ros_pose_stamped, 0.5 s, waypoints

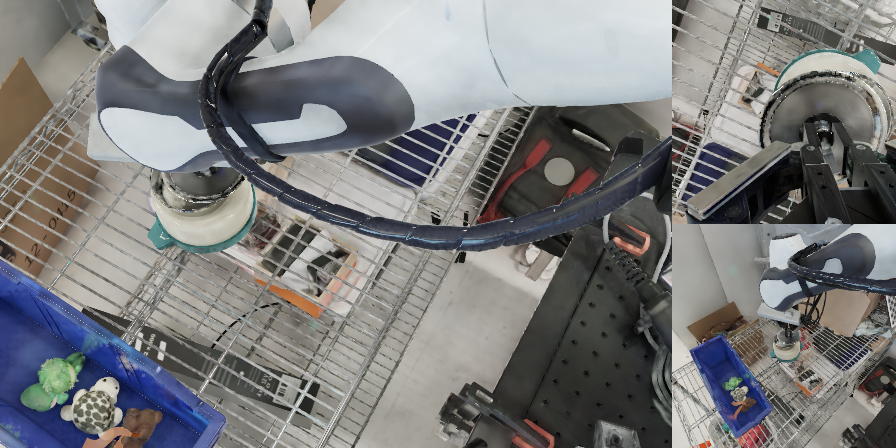R 732 104 138, -2 2 -100, 86 51 -1, 17. Camera 378 373 866, 23 -35 -91, -83 -55 0
pose: {position: {x: 0.7316, y: 0.1044, z: 0.1376}, orientation: {x: -0.495, y: -0.869, z: -0.002, w: 0.014}}
gripper: {position: 0.0168}

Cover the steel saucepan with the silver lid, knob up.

pose: {position: {x: 0.7567, y: 0.1113, z: 0.1067}, orientation: {x: -0.498, y: -0.867, z: 0.001, w: 0.004}}
gripper: {position: 0.0005}
